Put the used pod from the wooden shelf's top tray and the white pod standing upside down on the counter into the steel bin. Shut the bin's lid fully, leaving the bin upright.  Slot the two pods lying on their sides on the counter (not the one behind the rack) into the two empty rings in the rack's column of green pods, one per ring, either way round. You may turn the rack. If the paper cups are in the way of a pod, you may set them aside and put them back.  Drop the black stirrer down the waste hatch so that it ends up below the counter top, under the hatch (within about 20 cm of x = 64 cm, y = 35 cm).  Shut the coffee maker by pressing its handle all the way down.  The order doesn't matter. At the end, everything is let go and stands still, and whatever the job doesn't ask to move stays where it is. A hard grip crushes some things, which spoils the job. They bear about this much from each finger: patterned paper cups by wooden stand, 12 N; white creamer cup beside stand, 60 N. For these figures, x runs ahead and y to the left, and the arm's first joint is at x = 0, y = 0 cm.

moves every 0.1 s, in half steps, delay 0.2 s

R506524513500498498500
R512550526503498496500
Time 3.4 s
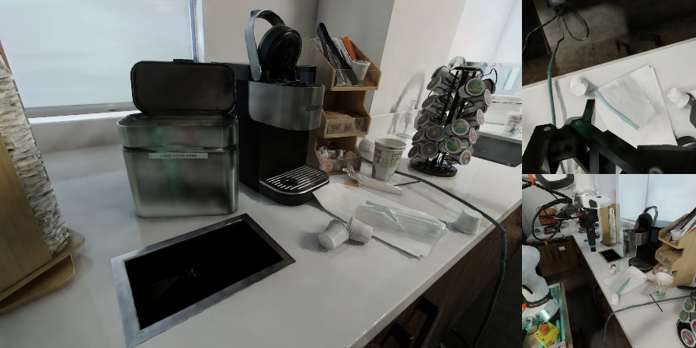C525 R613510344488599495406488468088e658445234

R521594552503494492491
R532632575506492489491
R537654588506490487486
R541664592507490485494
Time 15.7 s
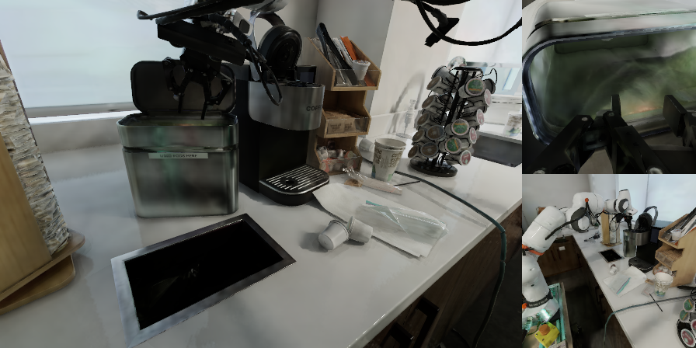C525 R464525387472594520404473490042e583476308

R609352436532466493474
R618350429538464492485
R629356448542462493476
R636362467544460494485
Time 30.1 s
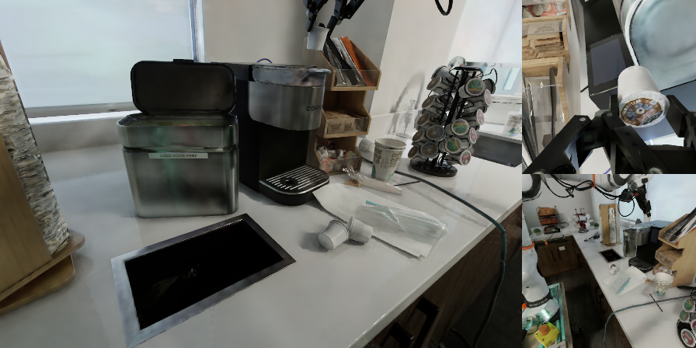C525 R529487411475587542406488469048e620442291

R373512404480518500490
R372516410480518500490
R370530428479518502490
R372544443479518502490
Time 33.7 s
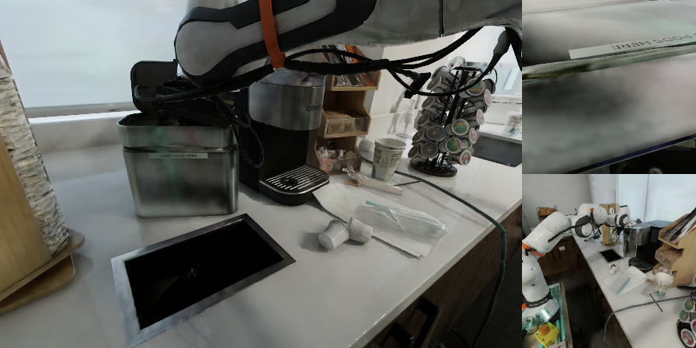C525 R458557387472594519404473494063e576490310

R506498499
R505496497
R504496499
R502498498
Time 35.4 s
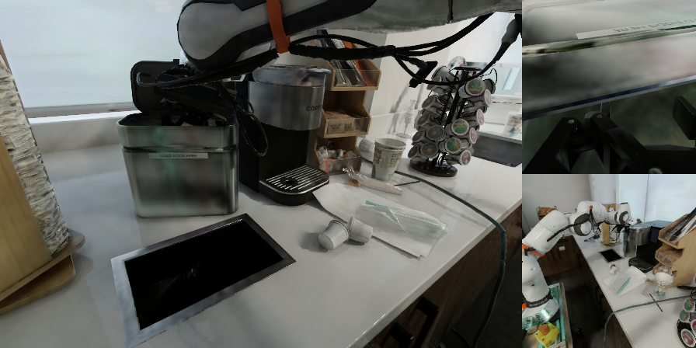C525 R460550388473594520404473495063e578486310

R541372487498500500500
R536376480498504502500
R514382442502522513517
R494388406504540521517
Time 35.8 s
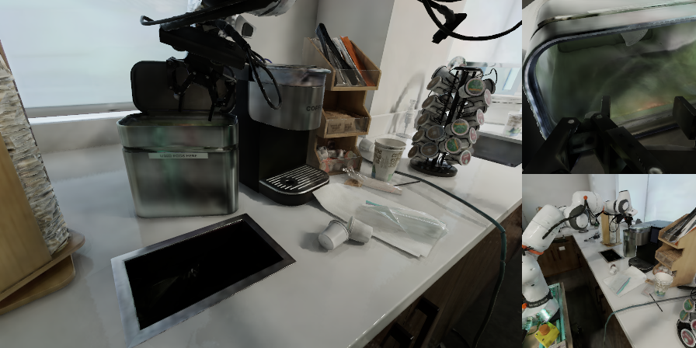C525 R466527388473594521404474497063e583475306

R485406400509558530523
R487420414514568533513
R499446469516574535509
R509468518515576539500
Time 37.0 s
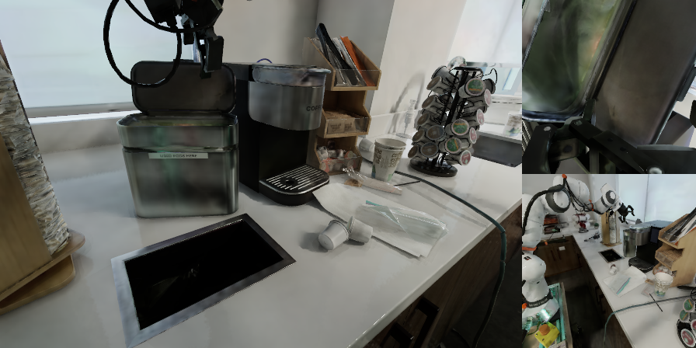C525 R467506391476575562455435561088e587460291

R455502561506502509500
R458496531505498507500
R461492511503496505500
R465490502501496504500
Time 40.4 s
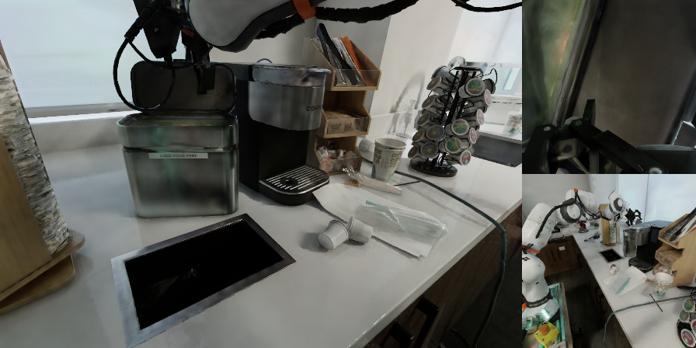C525 R462515406475571566462430560088e579472297

R513528395
R515536391
R516542397
R518536408
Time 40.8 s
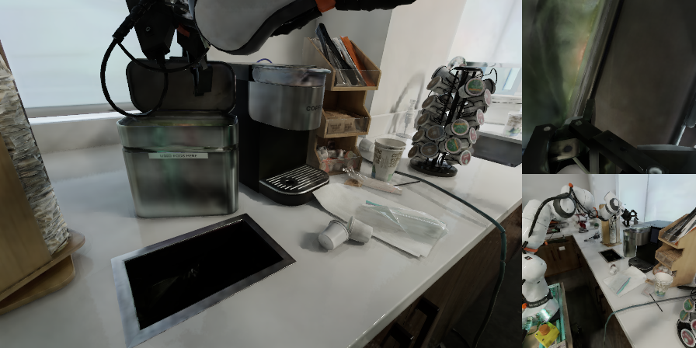C525 R462515396476571566462430561088e581467292

R521524414
R521512414
R524496409
R525482403
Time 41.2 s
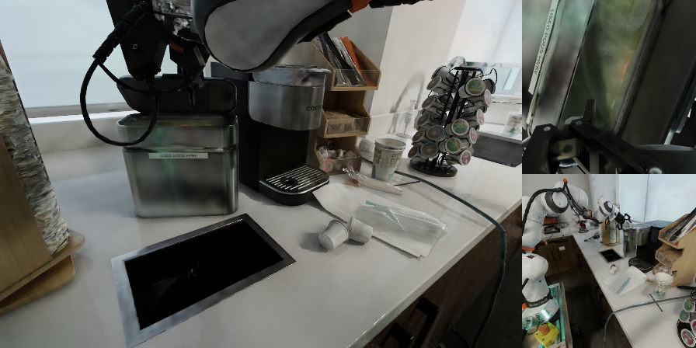C525 R464521382477572565461432562088e584460285

R523476415
R521476427
R518482456
R514488478
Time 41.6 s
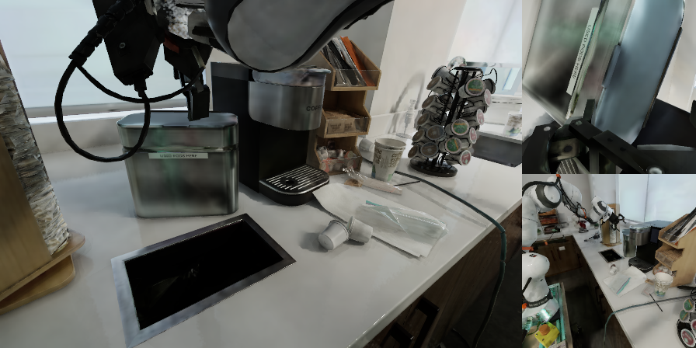C525 R466520367475572565461431561088e589454279

R509492495
R504492501
R500492502
R498490502
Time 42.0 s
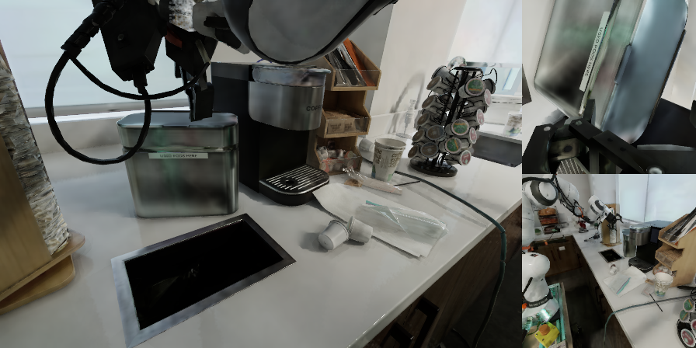C525 R468520364475572564461432562088e592452278

R496492499
R496494499
R498496498
hold
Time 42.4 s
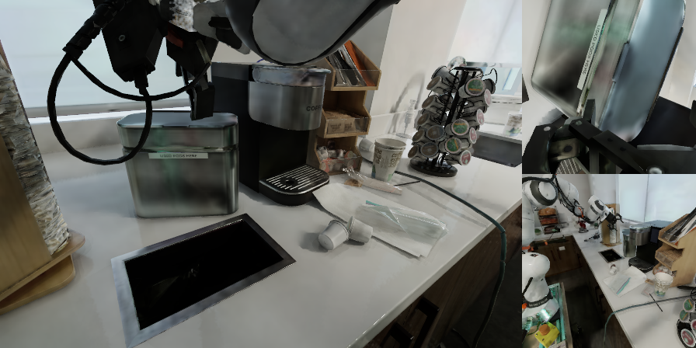C525 R468519365475571566461430561088e593451278

hold
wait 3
R516502478490500500500
R534504457478500500500
R574512426457506501500
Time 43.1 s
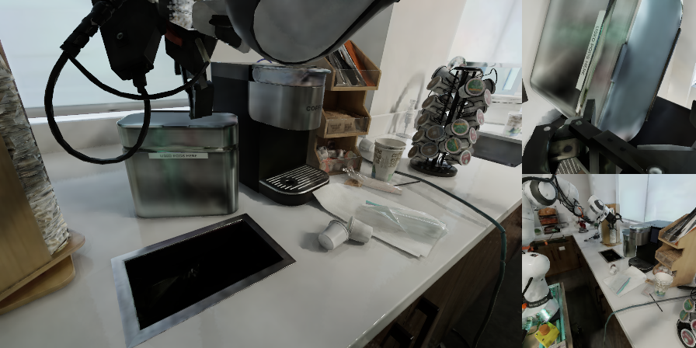C525 R468518364475571566462430561088e593451277

R610518406443510500500
R646532420440518497500
R669546442442526494500
R679560473449534491494
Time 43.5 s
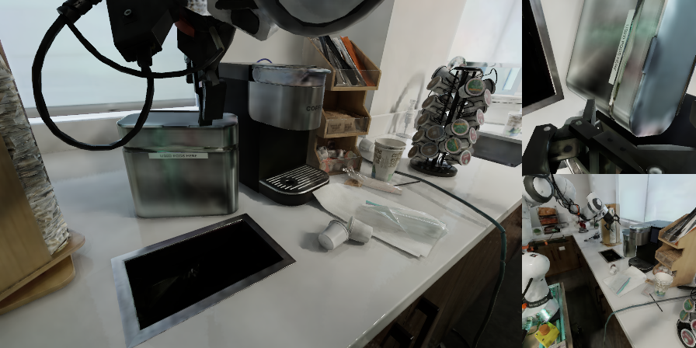C525 R477521355478582553466442574088e600447277

R678572493453538488494
R672578504455540488491
R667578509457544488500
R664576513459546489494
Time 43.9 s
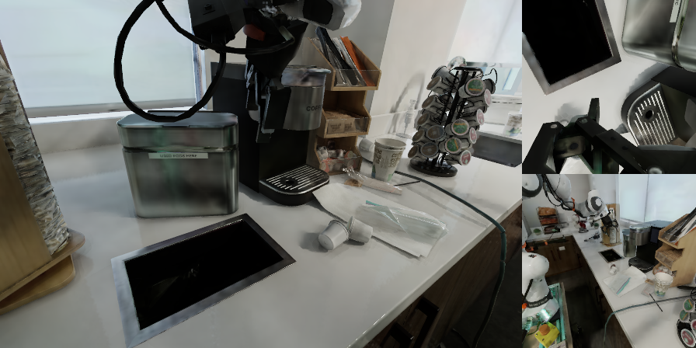C525 R502529352491593534478464591082e613441277

R662572514459548489500
R654572513461546491495
R644574511463546491500
R623582507471544493500
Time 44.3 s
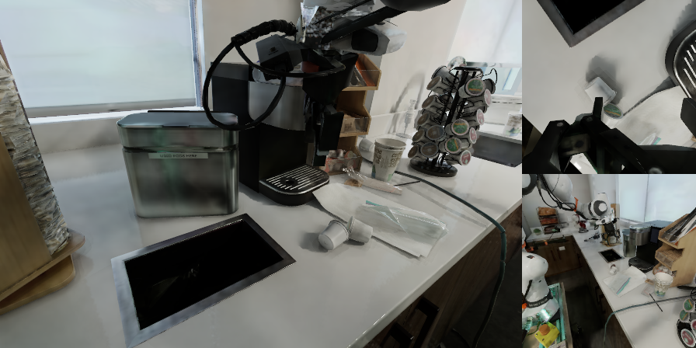C525 R531542355506599513501486599075e620439279

R603590504476542496500
R575598499484538497500
R553606499492534499500
R530608505498528502500
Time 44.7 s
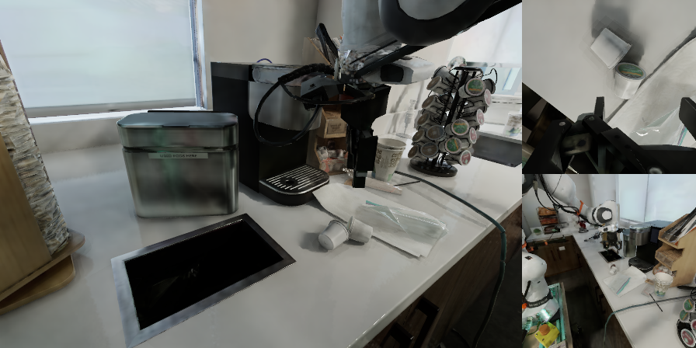C525 R549553355513599500518498598073e622439281

R517606509500524502500
R506588513501516504500
R499572518501512504500
R492546521501508504500
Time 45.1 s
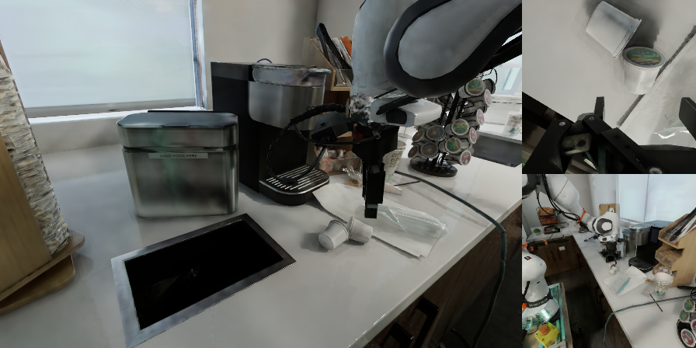C525 R556569352515599495531500595073e619440283

R490524521501506504500
R488512522503506507500
R486506522503504507500
R486504522503504507500
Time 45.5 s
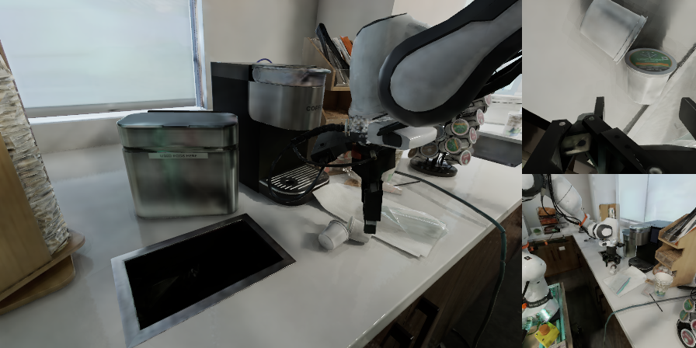C525 R557574352516599495532500595073e616441284

R488504520501504506500
R491506519501504504500
R493506515
R496504513
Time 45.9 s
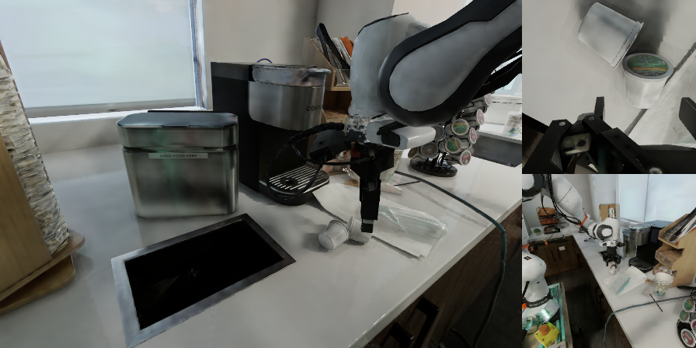C525 R556574353513599495534500594073e616442284

R494502509
R497500506
hold
hold
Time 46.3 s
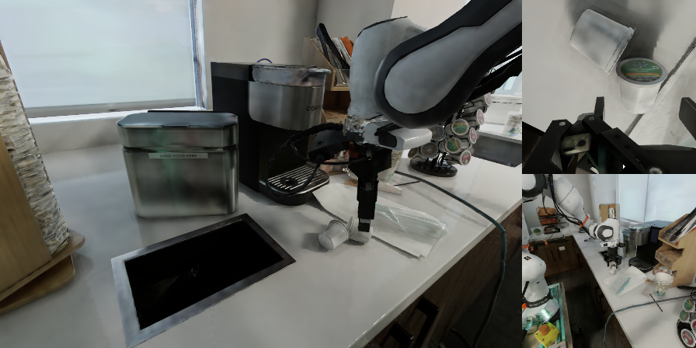C525 R556575355513599496535500594073e615442285

hold
R500498498
R501498496
R501498496
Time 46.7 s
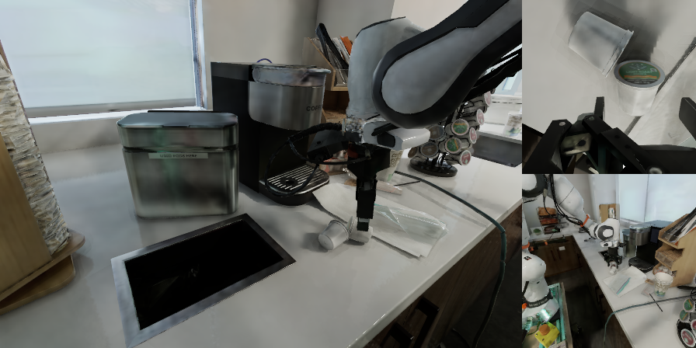C525 R555575355513599496534500594073e614442285

R501498496
R501498496
R501498496
R501498496
R501498496
R501498496
R501498496
R501498496
R501506496
R503516496
R502526498
R505534497
R504542499
R502544500
R500542502
R499540504
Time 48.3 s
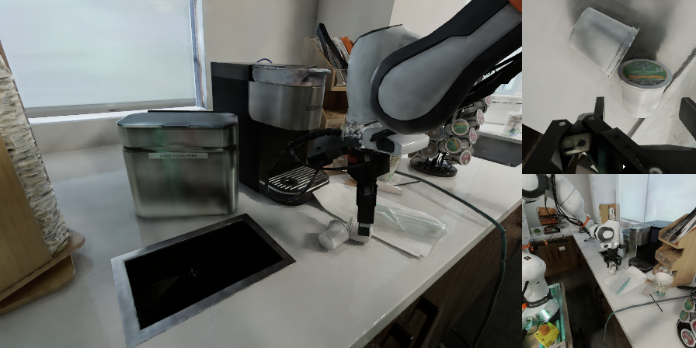C525 R556578354514599494534501594073e612443286

R497530504
R497522504
R497516504
R497512504
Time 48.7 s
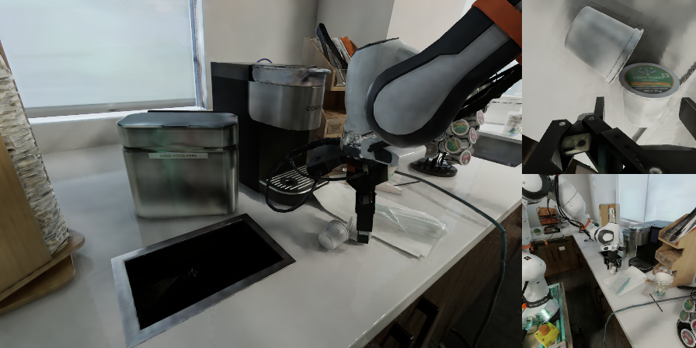C525 R557582354514599494534501594073e610444287

R497512504
R497510504
R500508502502500502460
R502504502500500502460
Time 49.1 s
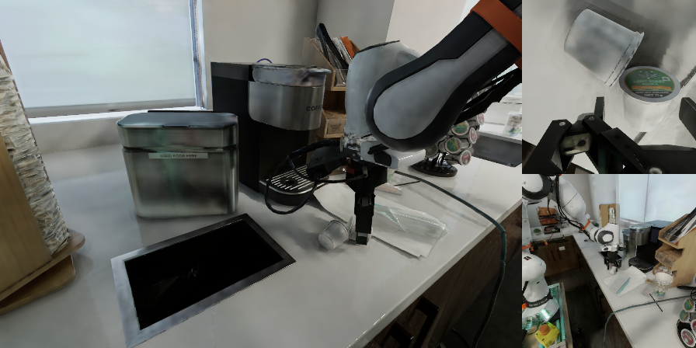C525 R556583354513599495534500594073e610444287

R502502502500500500460
R502500502500500500460
R500498500500500500460
R498498500500500500460
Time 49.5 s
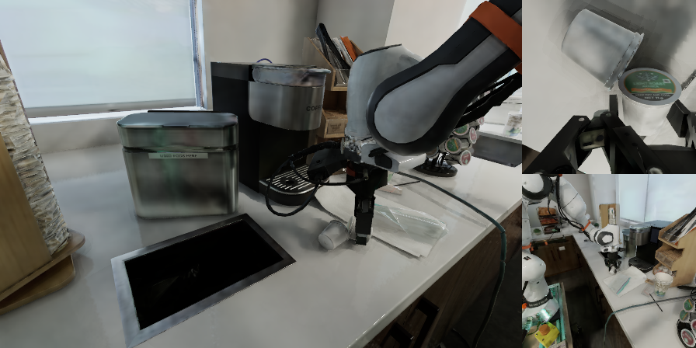C525 R556584355513599495534500594045e609445287

R500498500500500500466
R500500500500500500466
R500500500500500500466
hold
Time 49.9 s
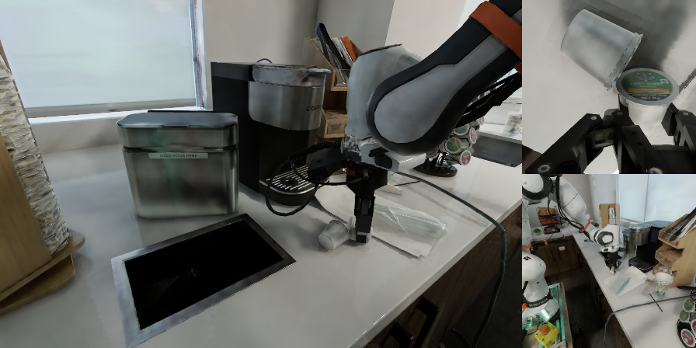C525 R556584355513599495534500594034e610444287

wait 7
R502482500
R504464499
R508428499500496500490
R514394498500494500490
R530362503498488498490
R541342507498484498490
R580364530498474498490
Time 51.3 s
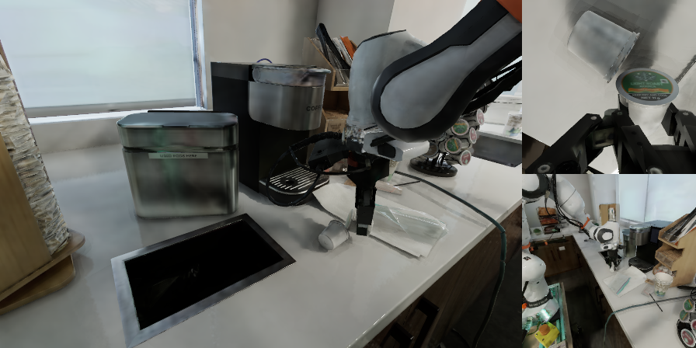C525 R556577355512599496532500595034e614443286

R613394550500466498490
R646438570498462498490
R661474579499460496490
R667496580499458496490
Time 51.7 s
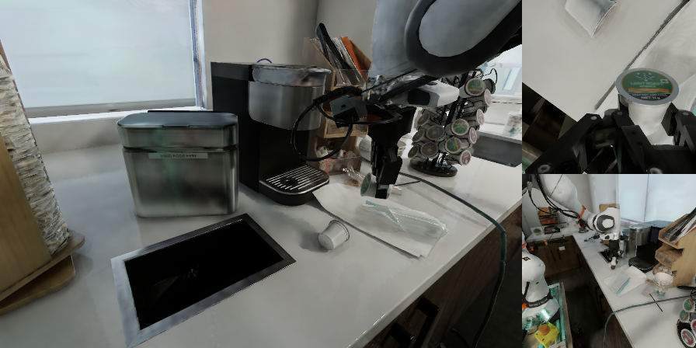C525 R564559361511599498519500598034e627438282

R663504579499456496490
R656504582500456498490
R651504586500454498490
R651504588500454498490
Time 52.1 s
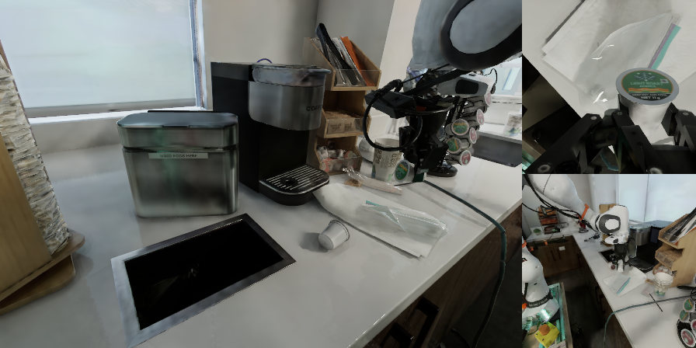C525 R588557375512599500498501600034e634438282

R650506592501454496490
R650512595501456496490
R649518601501460494490
R644530605501464496490
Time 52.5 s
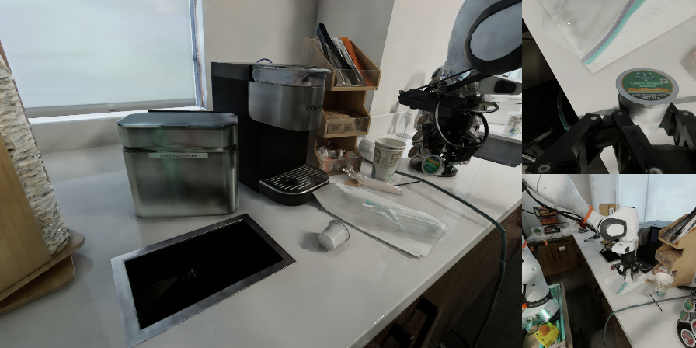C525 R614558388511599503473500596034e637438285

R643542609501468494490
R639558610499472492490
R639572610499476492490
R619586598500482490490
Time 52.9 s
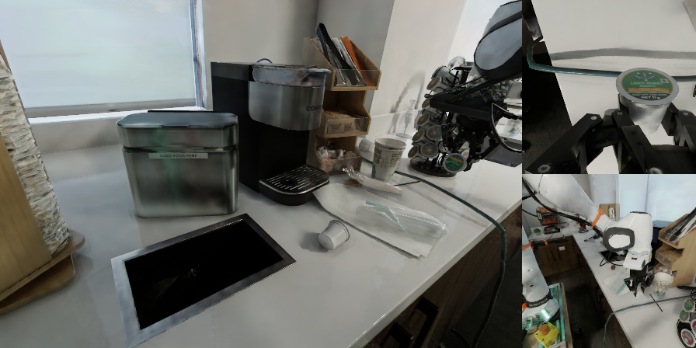C525 R633561400508599506459498591034e634441291

R600596589497486491490
R560594563497490491490
R528584546497494493490
R509564532499496494490
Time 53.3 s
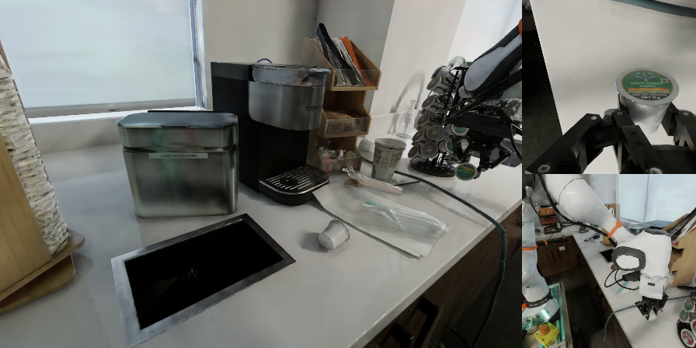C525 R651572411509599507451498587034e627448305

R498544524
R497520520
R499504516
R502496514
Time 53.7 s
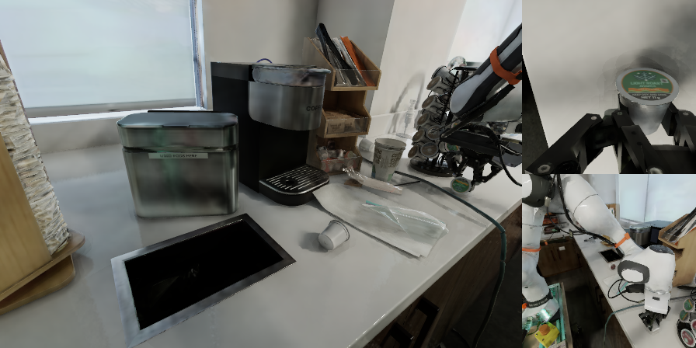C525 R653584414512599506450501586034e623454314

R502498513
R500498512500498500539
R500498512500498500539
R500498510500500500539
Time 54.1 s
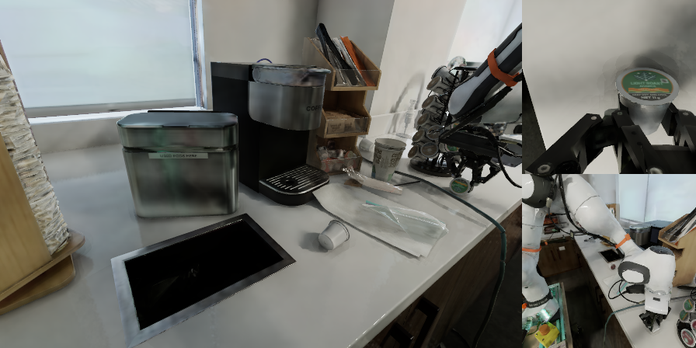C525 R653584414511599506449501586034e623455315

R501498506500500500530
R500500502500500500521
R500500500498500500511
hold
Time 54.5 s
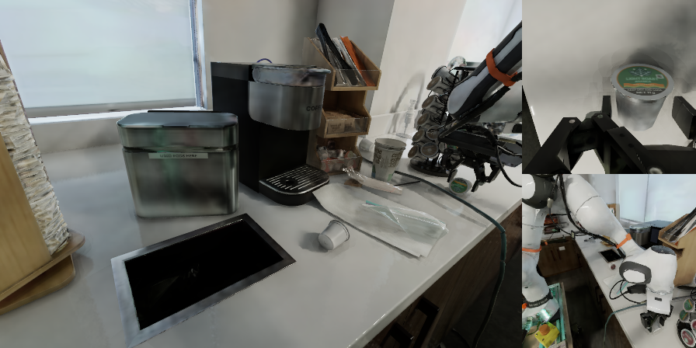C525 R653583416512599507449500586066e623455315

hold
R499500496
R499498496
R499498496
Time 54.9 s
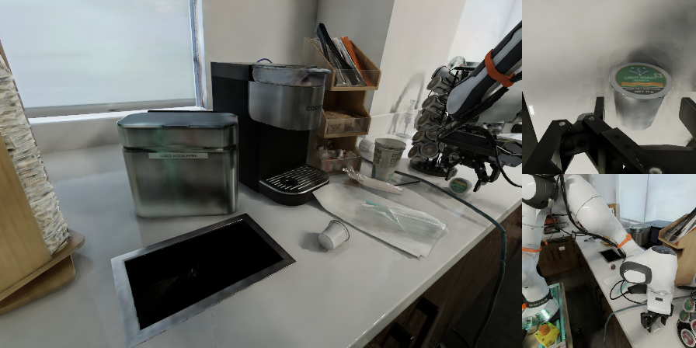C525 R653584416512599507449500586073e622455315

hold
hold
hold
hold
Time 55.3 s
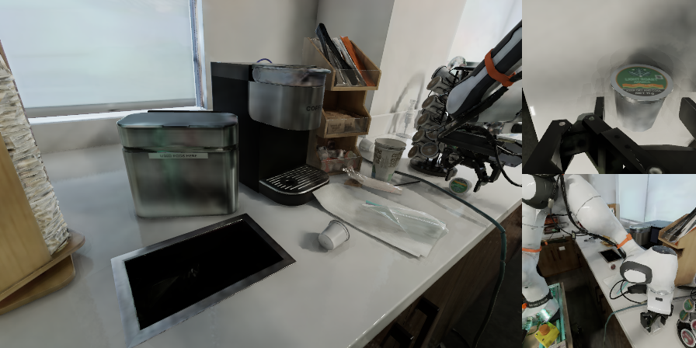C525 R653584416512599506449501586073e622455315

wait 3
R499496496508500489500
R495496491514500478500
R490494486523500463500
R481496478530498457500
R476500475533498453500
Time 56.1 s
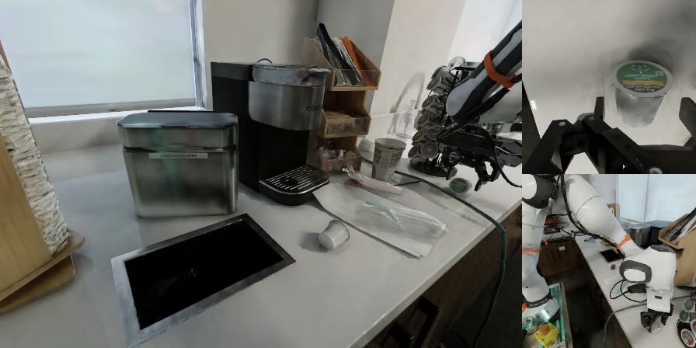C525 R654583416517598508449502586073e620455314

R478502476533498453500
R483504481533498453500
R490504488535496451500
R497502495530496457500
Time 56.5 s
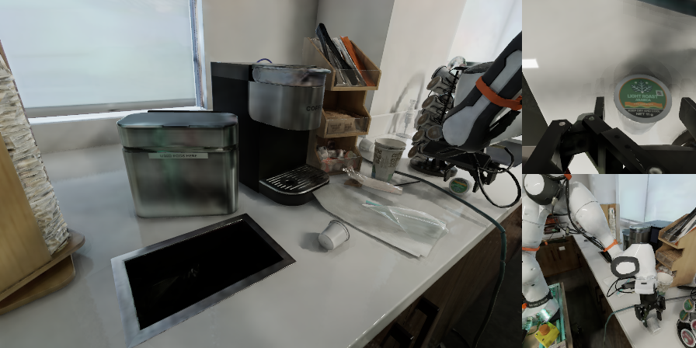C525 R650582413538590520449502586073e607456308

R502500500527496462500
R507496507521496473500
R510492510515496484500
R510490510512496492500
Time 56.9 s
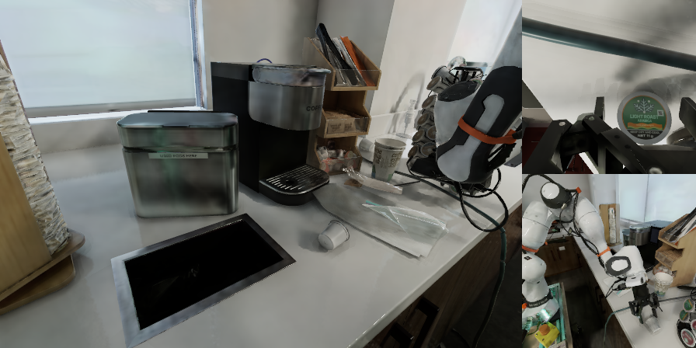C525 R647583410554579530449502586073e590464303

R509490508509498497500
R503490507508498499500
R499492504506496499500
R498496502504496499460
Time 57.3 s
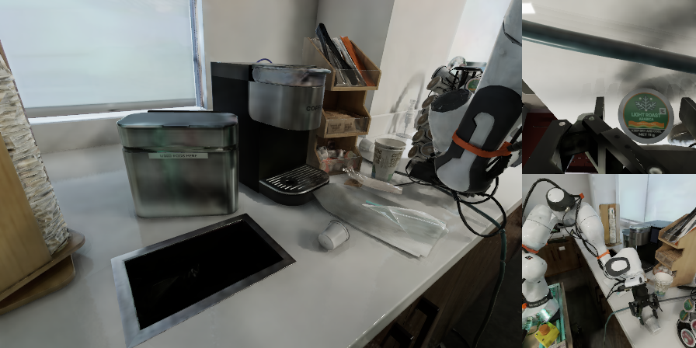C525 R649583411558575532449502586073e585468302

R498500498502498498460
R499502496502498500460
R500500498500500500460
R502500498500500500460
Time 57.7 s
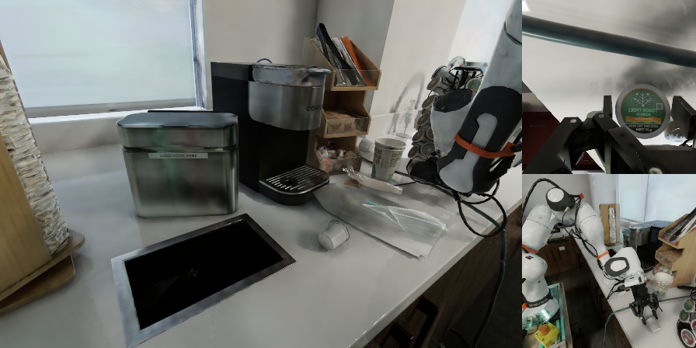C525 R649582412557574535448500585055e585468301

R500500500500500500460
R500500500500500500460
hold
hold
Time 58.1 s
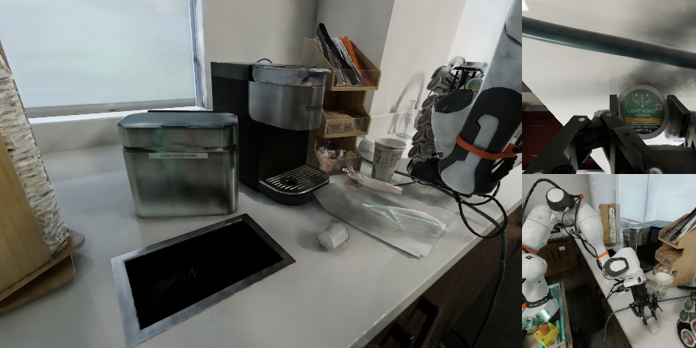C525 R649582411557574535448500585050e584468301

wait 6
R500480502500496500490
R502458502498494502490
R505452509493472503490
R504456511488452508490
R506466511481438513490
R508472510479432517490
